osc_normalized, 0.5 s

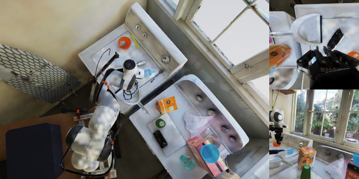R 368 436 179, 3 1 -100, -41 91 0, 24. Camera 320 123 1345, 4 19 -98, 98 -20 1

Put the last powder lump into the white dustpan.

[-0.003, -0.007, -0.003, -0.003, 0.005, -0.006, 0.43]
